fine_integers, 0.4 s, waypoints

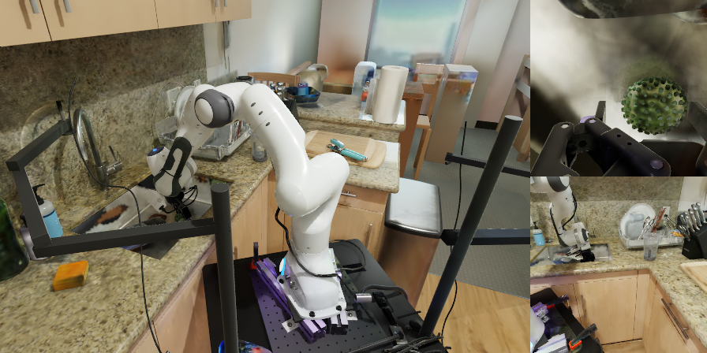R 503 357 16, 7 -19 -98, 91 42 -2, 89. Camera -659 302 845, 85 -22 -49, -25 -97 1
50263,35671,1592,16026,25025,-1910,8853

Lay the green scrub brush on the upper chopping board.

50419,36376,1489,16257,25105,-1538,8854
